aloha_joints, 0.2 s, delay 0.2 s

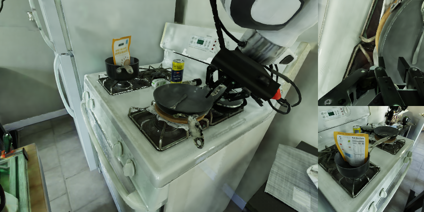R joints -27 24 4 -91 24 106 -51, 626 -160 118, 5 44 -90, -32 86 40, 27. Camera 227 -390 341, 53 66 -53, 79 -61 4
[-0.466, 0.410, 0.065, -1.593, 0.425, 1.851, -0.886, 0.30]

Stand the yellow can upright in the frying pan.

[-0.293, 0.391, 0.083, -1.463, 0.258, 1.814, -0.610, 0.60]
